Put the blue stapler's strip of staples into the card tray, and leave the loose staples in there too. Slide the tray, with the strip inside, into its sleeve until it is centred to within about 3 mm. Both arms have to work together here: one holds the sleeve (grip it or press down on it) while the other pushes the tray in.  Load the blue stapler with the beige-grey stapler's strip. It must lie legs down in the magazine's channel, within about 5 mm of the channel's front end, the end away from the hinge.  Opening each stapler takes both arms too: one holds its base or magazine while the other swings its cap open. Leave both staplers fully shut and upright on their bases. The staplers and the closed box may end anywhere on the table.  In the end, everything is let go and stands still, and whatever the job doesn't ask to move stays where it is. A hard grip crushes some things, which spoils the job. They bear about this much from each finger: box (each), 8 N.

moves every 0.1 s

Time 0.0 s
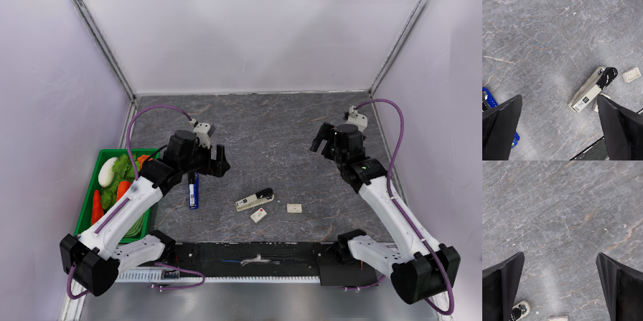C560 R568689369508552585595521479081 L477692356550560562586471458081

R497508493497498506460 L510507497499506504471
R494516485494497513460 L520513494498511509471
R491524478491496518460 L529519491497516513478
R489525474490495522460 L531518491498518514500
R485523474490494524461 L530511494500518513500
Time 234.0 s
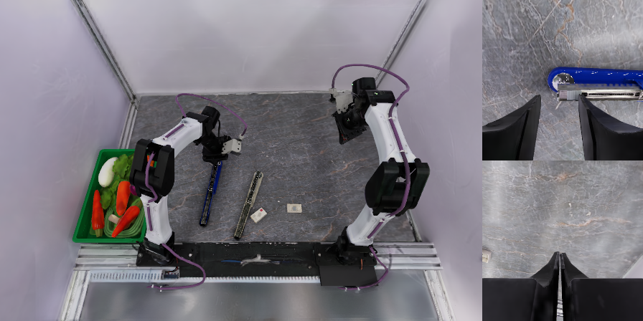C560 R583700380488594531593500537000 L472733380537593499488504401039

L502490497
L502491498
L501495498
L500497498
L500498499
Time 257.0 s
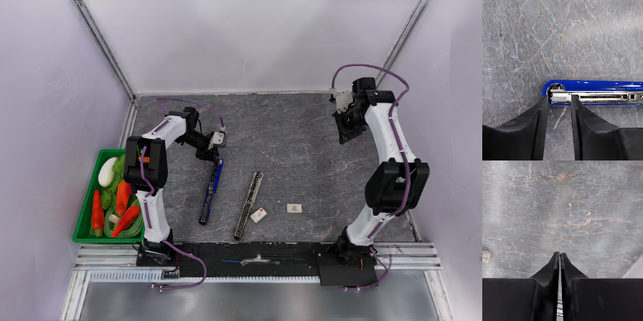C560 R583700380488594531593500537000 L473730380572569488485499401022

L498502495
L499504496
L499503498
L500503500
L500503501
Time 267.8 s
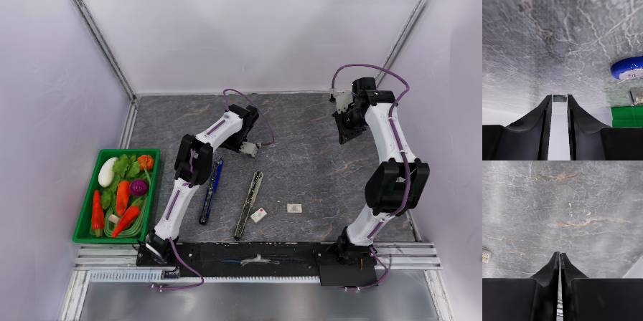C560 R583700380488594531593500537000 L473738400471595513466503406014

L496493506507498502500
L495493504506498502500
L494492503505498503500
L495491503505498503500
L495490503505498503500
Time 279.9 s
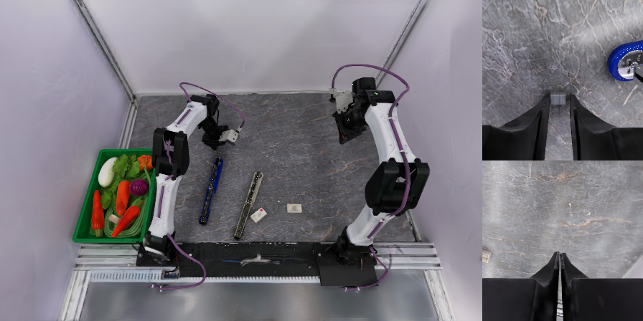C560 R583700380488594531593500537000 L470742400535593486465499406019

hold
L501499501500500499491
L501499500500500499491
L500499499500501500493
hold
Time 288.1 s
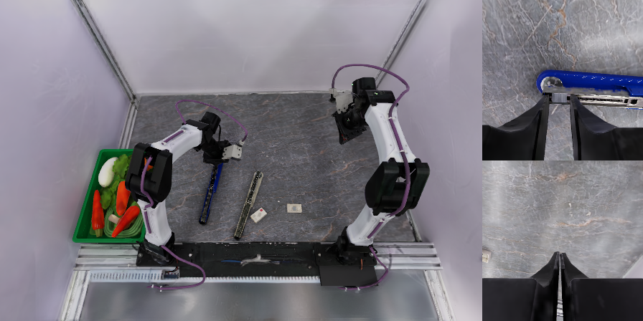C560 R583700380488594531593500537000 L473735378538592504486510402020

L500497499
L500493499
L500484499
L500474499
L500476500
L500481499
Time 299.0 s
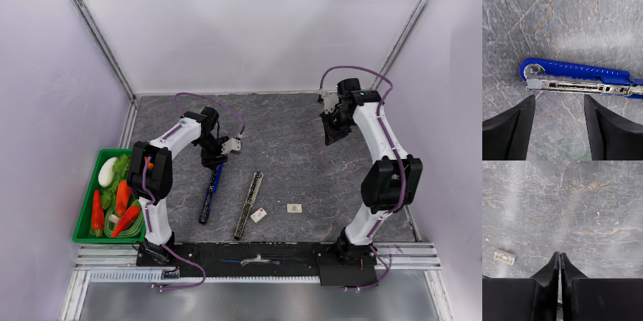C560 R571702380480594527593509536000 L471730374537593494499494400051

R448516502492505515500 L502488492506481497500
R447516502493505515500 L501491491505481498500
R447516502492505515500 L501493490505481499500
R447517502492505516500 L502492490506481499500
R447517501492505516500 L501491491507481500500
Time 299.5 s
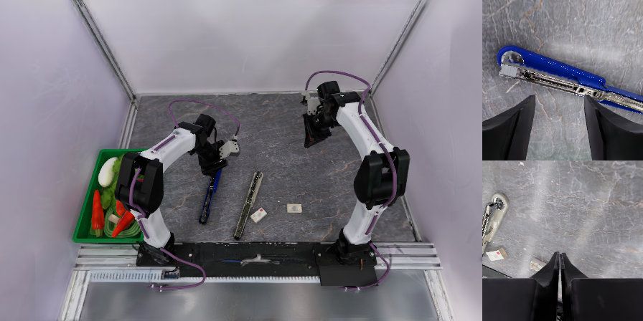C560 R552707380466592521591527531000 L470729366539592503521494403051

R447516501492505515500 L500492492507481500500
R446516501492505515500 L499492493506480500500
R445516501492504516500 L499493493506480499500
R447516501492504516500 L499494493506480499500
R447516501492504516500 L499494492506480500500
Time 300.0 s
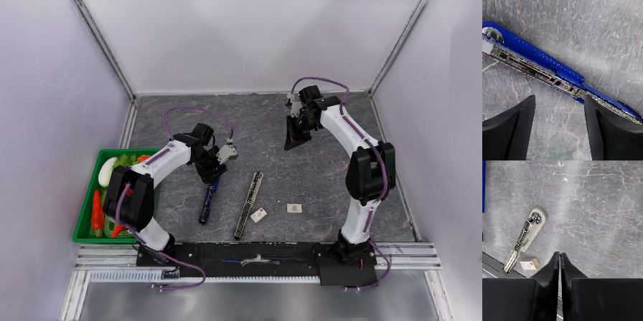C560 R535711381453587516587542525000 L468728359537592511541494409051

R446515501491504516500 L499493492506480500500
R446515500492504515500 L499493493506480500500
R445515500492504515500 L498494493506480499500
R445514500492504516500 L498494492506479499500
R446513501492504516500 L498495492506480500500
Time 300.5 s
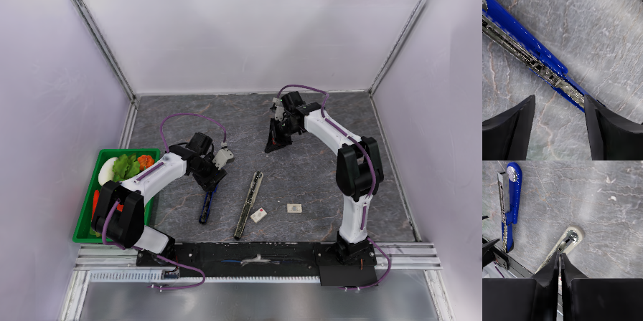C560 R519715381442581513581555519000 L467727352535592518557495418051

R446514501491504516500 L498494492506480500500
R446513501491503516500 L498494493506479500500
R447513500492503516500 L497495493506479499500
R446511500492503516500 L497495493506478499500
R446509501493503516500 L497496492506478499500
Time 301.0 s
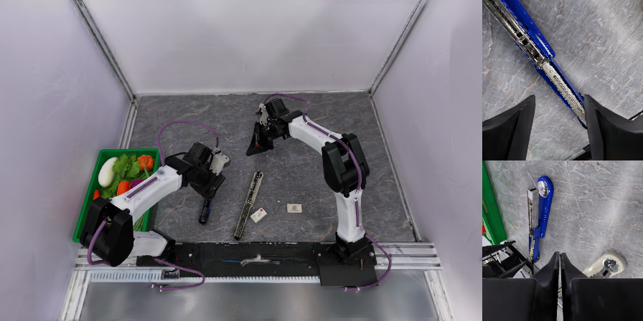C560 R499721381430571509572569510000 L466727344530592526574495433051

R447509501493503516500 L498496493506479500500
R448513501493503515500 L497496491506477500500
R448514502493503515500 L496496489506475500500
R459510503495502513500 L495497491505479500500
R470516502495501510500 L494497491505479500500
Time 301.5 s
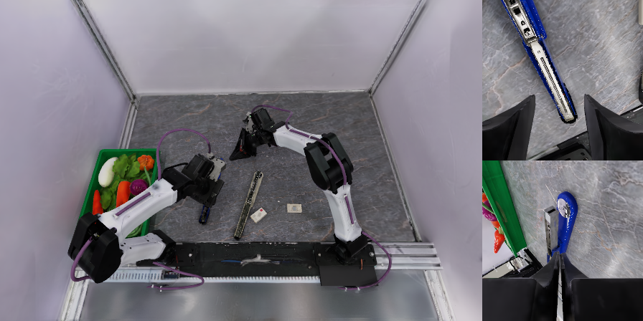C560 R484729380423563506563577500000 L466726337525591534586495450051

R480518503497501508500 L493498491504479501500
R485518504498500506500 L492500492503481501500
R489514501499500505500 L492500490503481501500
R491508498499499504500 L491501490503480502500
R492501498500498504500 L491504490503482503500
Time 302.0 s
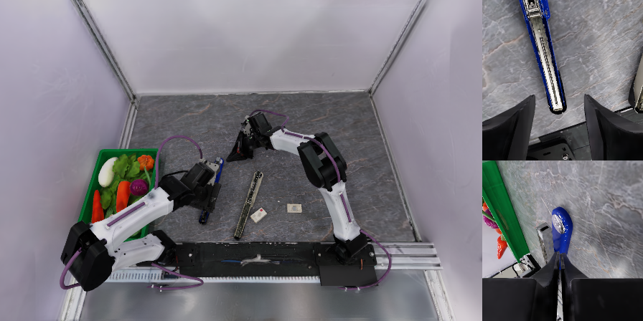C560 R481734382421561506561580497000 L464726332520591537594494465051

R493500496499498503500 L492507492502484504500
R494501495499498502500 L492508496502486504500
R494502496499498502500 L492508499502488504500
R495502496 L493507500503489504500
R496502497 L493507500503491504500
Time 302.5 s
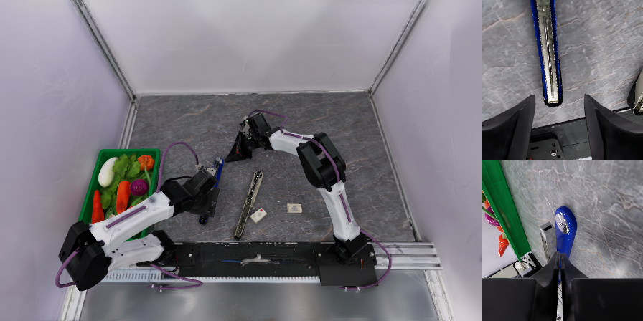C560 R479734381419559505559581498000 L463728327513592537597495478051

R498502499 L494507500503491505500
L494506501503492504500
L495504503504494504500
L494503505504495504500
L495501506504497504500
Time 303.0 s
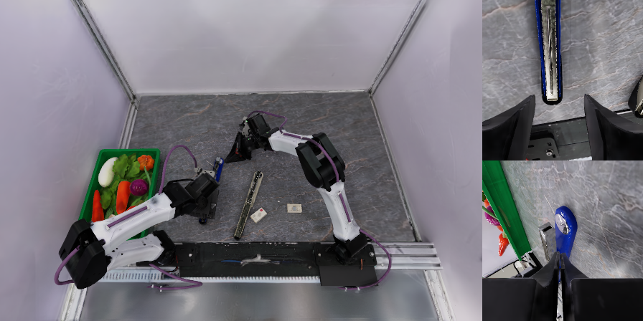C560 R479734381419558504558581498000 L462730326510593536598496483051

L495501507505497503500
L496501507505498503500
L496500507505498503500
L497500507504498502500
L499499506504498501500
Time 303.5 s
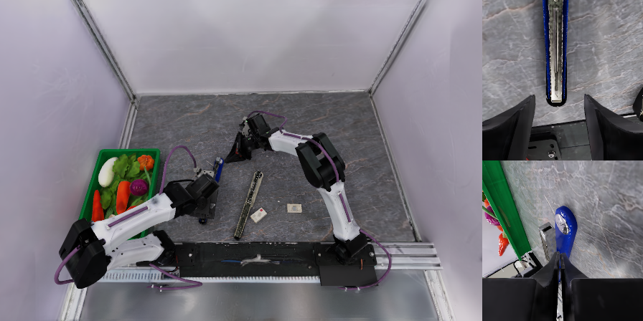C560 R479734381419558504558581498000 L461730326507592538599499484051

L500499504
L501500503
L502500502
L502500501
L502499500
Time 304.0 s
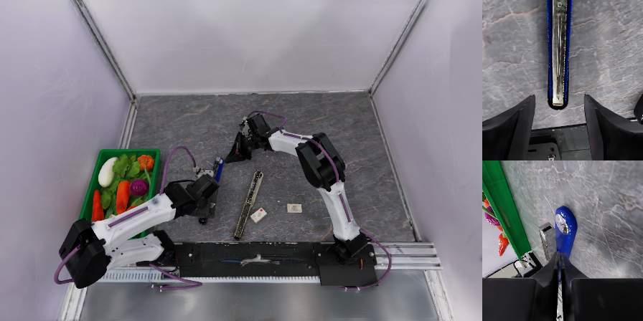C560 R479734381419558504558581498000 L461730327506591540599500485051

hold
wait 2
R496503501500500500505 L500508500
R492507502 L500517501500501500500
R488510502 L500526501
R486510503 L501527502
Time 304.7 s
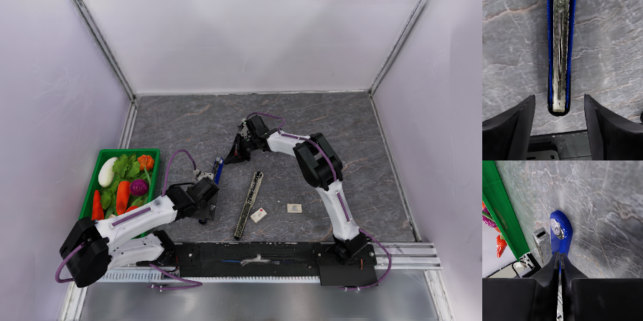C560 R478737381419559503559581497000 L460734327506592540599500485051

R488505503 L503520504
R492499505503502501500 L504513505
R496496506503502501500 L505509506502502498500
R496498507503502501500 L503506504
R495502506502502500500 L501505502
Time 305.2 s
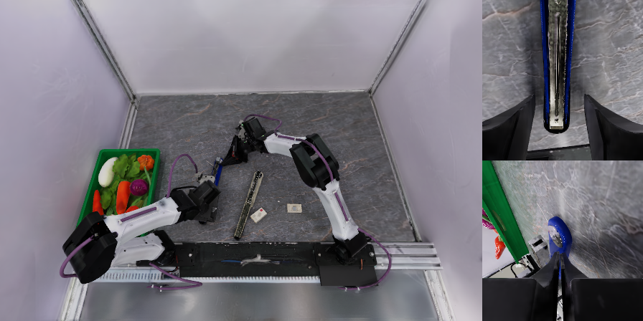C560 R475739380419559503559581497000 L461741327507591541599500485051

R495504506 L500502502
R496506504 L500502501
R497508502 L499502500
R499510501 L499502500
R501513500 L498502500
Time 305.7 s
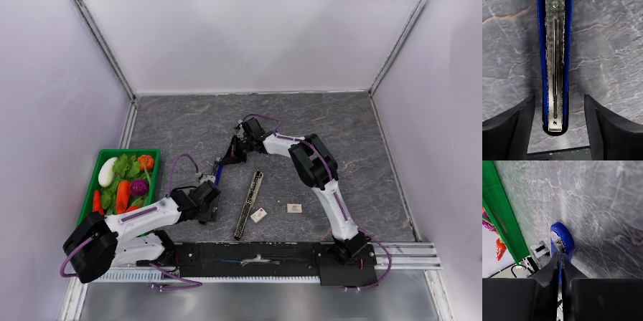C560 R474740381418557504557582498000 L461741328507591541599499484051

R502513499 L499501500
R503513498 L499501500
R503513498
R503513497
R504513497
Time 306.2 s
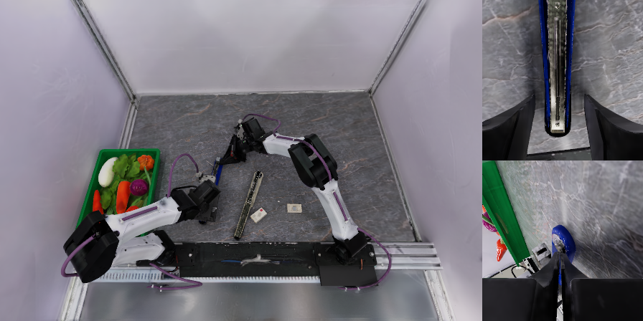C560 R474740382418556505556583499000 L461741328507591541599500484051

R504513497
R504513496499501497500
R504513496499501497500
R504512496498501497500
R505512496498501496500
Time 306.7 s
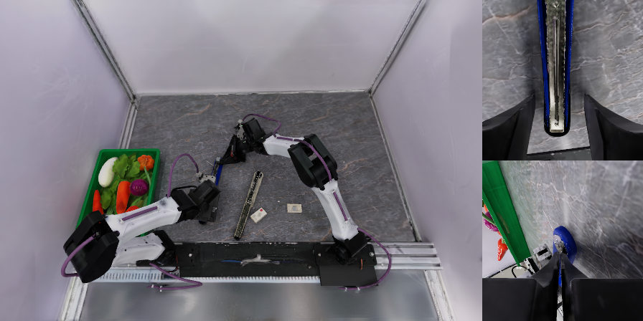C560 R473740382416555505555584500000 L461741328507591540599500483051

R505512496498501496500
R505512496498501496500
R505512496498501496500
R505512495498501495500
R505512496498501495500
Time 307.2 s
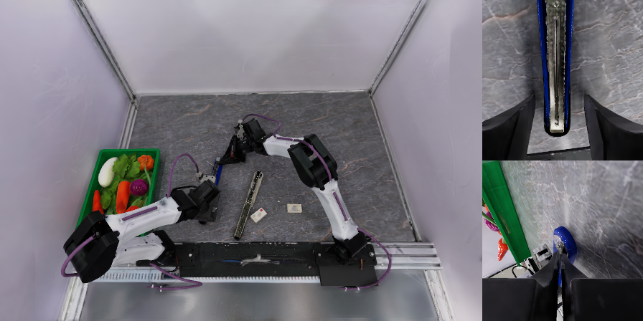C560 R473740382416554506554584500000 L461741328507591540599500483051

R505512496498501495500 L499500500
R505512496498501495500 L498500500500501500500
R505511496498501495500 L498500500500501500495
R505512496498500495500 L499499500500501500495
R505512496498501495500 L500498500500501500490
R505512496498501495500 L501498500500501500490
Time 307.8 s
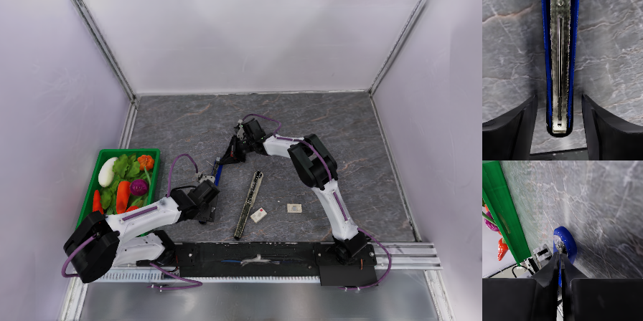C560 R473740382416554506554584500000 L460742328506591540599500484043

R505511496498501495500 L501498501500501500490
R505511496498501495500 L501498501500501500490
R505512496498501495500 L500498501500501500490
R505512496498501495500 L501498501500500500490
R505512496498501495500 L501498501501500500490
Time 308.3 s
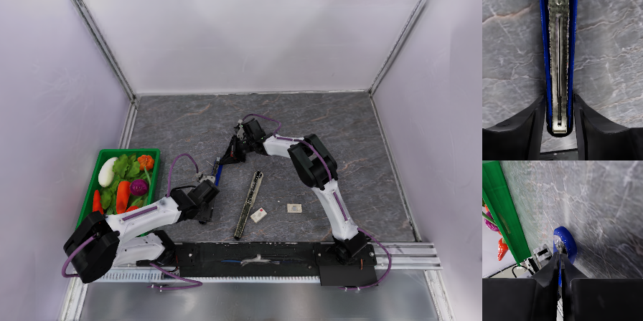C560 R473740382416554506554584500000 L460742328507592540598500483028

R505512496498501495500 L501498501501500500490
R505512496498501495500 L501498501501500500490
R505511496498501495500 L501498501501500500495
R505512496498501495500 L500498501501500500495
R505512496498501495500 L500498501501500500495
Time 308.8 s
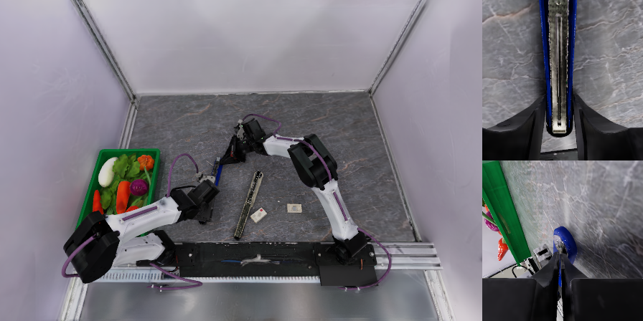C560 R473740382416554506554584500000 L460742327507592540598500483027

R505511496498500495500 L500498501501499500505
R505511496498501495500
R506511496498501495500
R505511496498501495500
R505511496498501495500
R506512496498501495500
R506512496498501495500
R505511496498501495500
R506511496498501495500
R506511496498501495500
R505512496498501495500
R505512496497500495500
R505511496498501495500
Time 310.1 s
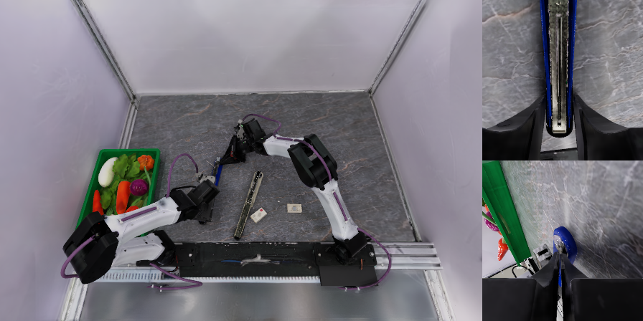C560 R473740382416554506554584500000 L460741327507591540598500483027

R506511496498501495500
R505511496498501495500
R506511496498501495500
R506511496498501495500
R506511496497501495500
R505511496498501495500
R506511496498501495500
R506511496497501495500 L501494500498500500500
R506511496498501495500 L500488499496500500500
R506511496497501495500 L500483499494500501500
R506511496498500495500 L500482499493500500500
R506511496498500495500 L500482500492501500500
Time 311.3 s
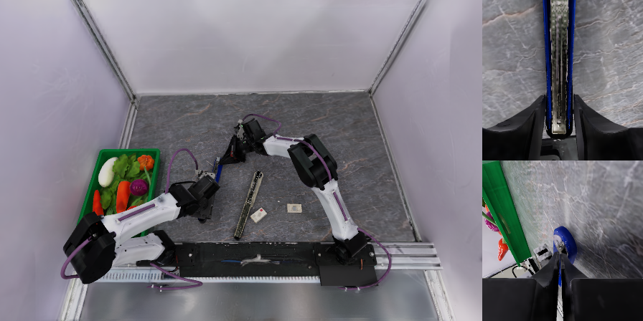C560 R473740382416554506554584500000 L460736328505593537599501484028

R505511496498500495500 L500483501492501501500
R505511496498500495500 L500484502491502501500
R505511496498500495500 L500484502491502501500
R505511496498500495500 L500485503491502501500
R505511496498500495500 L500484504492502501500
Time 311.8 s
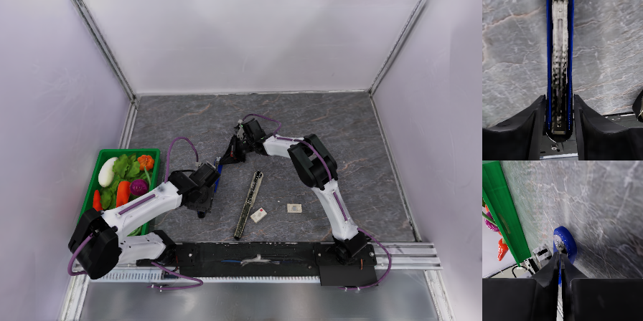C560 R473740382416554506554584500000 L461729329503596529599501484028

R505511496498500495500 L500490502493502500500
R505511496498500495500 L500496500495502500500
R505510496498500495500 L499500498496502499500
R505511496498500495500 L499502497497502499500
R505510496498500495500 L499502497497502499500
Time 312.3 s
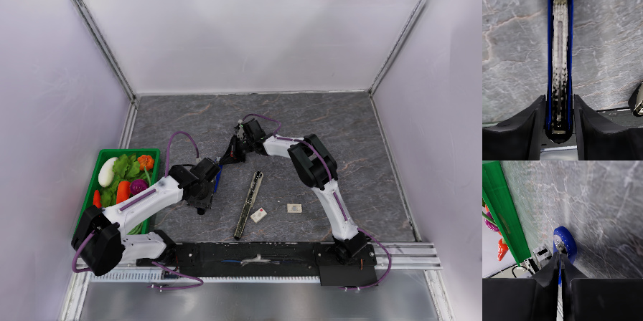C560 R473740382416554506554584500000 L461727330503596526599501484028

R505510496498500495500 L499502497497502499500
R505511496498500495500 L499502497497502499500
R505511496498500495500 L499502497
R505510496498500495500 L500502497
R505511496498500495500 L500502497
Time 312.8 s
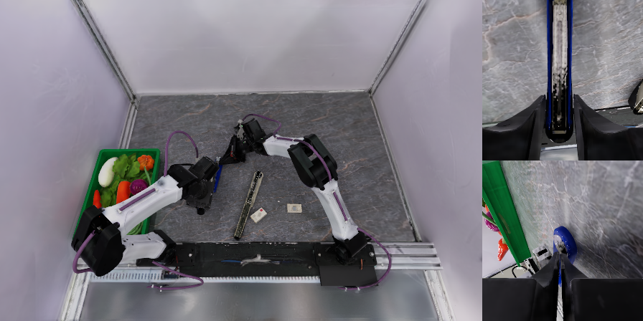C560 R473740382416554506554584500000 L461727330504597525599500483028

R505510496498500495500 L500502497
R505510496498500495500 L500502497
R505510496498500495500 L500502497
R505511496498500495500 L501497500
R505511496498500495500 L502491503498500501500
R505511496498500495500 L502486507
R505511496498500495500 L503482510497500501500
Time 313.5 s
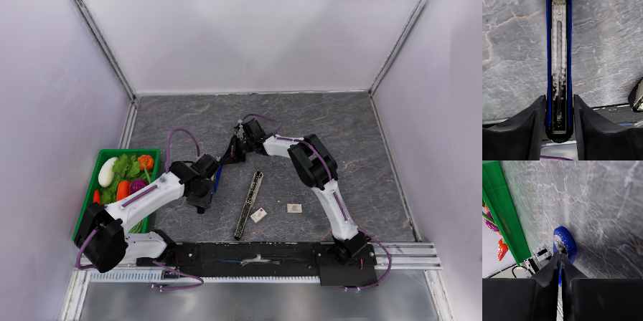C560 R473740382416554506554584500000 L461725331503598522598501483027

R505510496498500495500 L503480513
R505510496498500495500 L503479514
R505510496498500496500 L503481515500500500500
R505510496498500496500 L503481517
R505511496498501496500 L503482518500500500500
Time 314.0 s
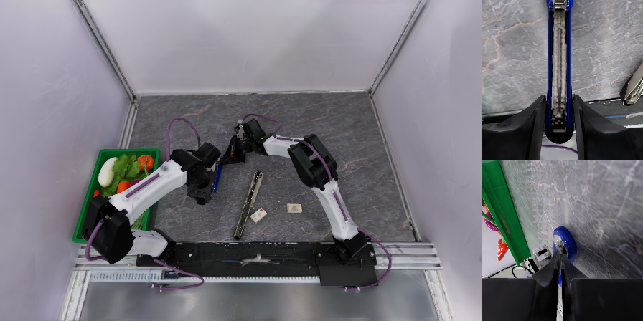C560 R473740382416554506554584500000 L462720335502598517599500483027

R505511497498501496500 L503483519
R505511497498501496500 L503485518501500500500
R505510497498501496500 L503487517
R505511496498501496500 L503489515
R505511496498500496500 L503489515503500500500
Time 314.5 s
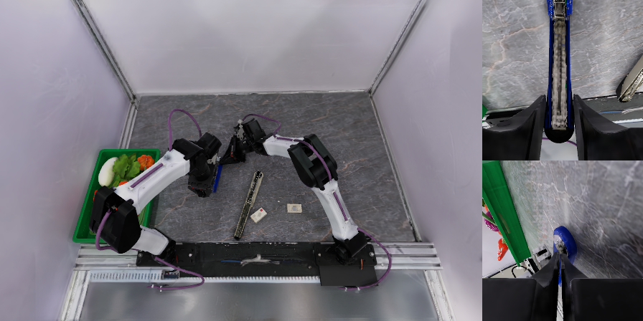C560 R473740382416554506554584500000 L463717339502599513599501483027

R505511497498501496500 L503490514504500499500
R505511497498501496500 L503491513505500499500
R505510497498501496500 L502493510505500499500
R505510497498501496500 L502493510505500499500
R505511497498501496500 L502493510505500499500
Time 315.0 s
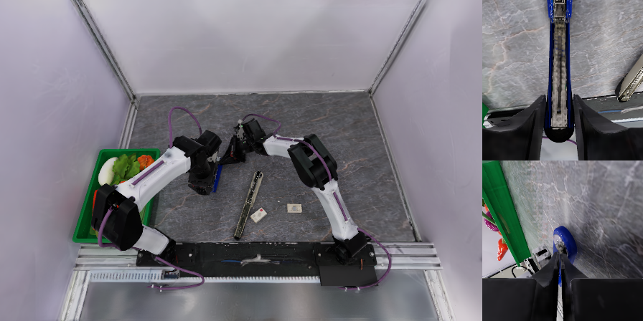C560 R473740382416554506554584500000 L463716340502599513599501483027

R505511497498501496500 L502493510505500499500
R505511496498501496500 L502494509505500499500
R505511497498501496500 L502495507504500499500
R505511497498501496500 L502497505503500500500
R505511497498501496500 L502497505503500500500
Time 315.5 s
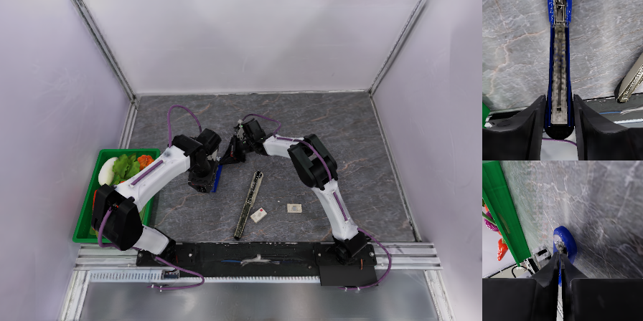C560 R473740382416554506554584500000 L463715342502599515598501483027

R505511497498501496500 L502498504
R505511497498500496500 L501499502
R505511497498500496500
R505510497498501496500
R505510497498501496500 L502498507
R505511497498500496500 L503497513
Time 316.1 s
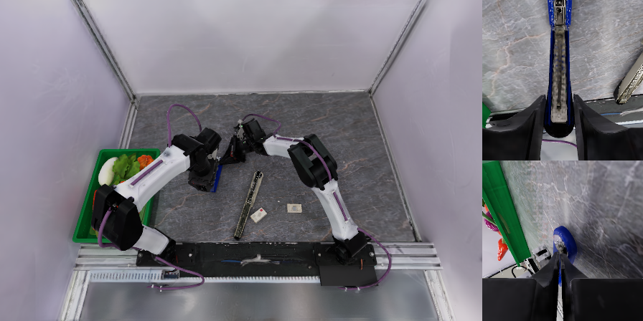C560 R473740382416554506554584500000 L463715342502599516598501483027

R505511497498501496500 L504496519
R505511497498501496500 L504498519
R505511497498501496500 L503502517
R505511497498501496500 L503503516496500499500
R505511497498501496500 L503505516496500499500
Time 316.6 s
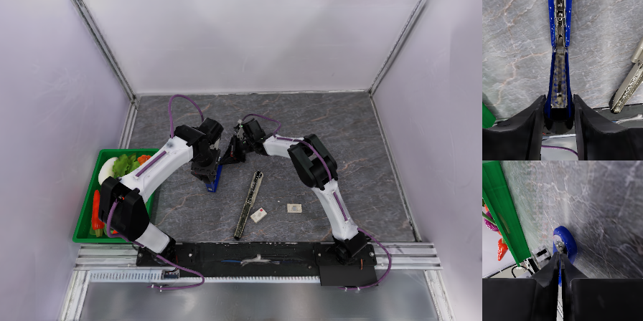C560 R473740382416554506554584500000 L465712352502598520599502483027

R505511497498501496500 L503506516496500499500
R505511497498501496500 L502507510496500500500
R505511497498501496500 L501508509496500500500
R505511497498501496500 L501508507496500500500
R505511497498501496500 L501509508496500499500
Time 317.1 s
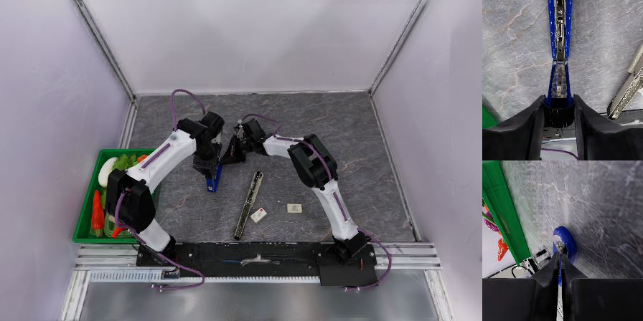C560 R473740382416554506554584500000 L466712356502598520599502483027

R505511497498501496500 L501508506496500499500
R506510497498501496500 L501509505496501499500
R505511497498501496500 L501509505496500500500
R505511497498501496500 L501510507496501499500
R505511497498501496500 L501510507496500499500
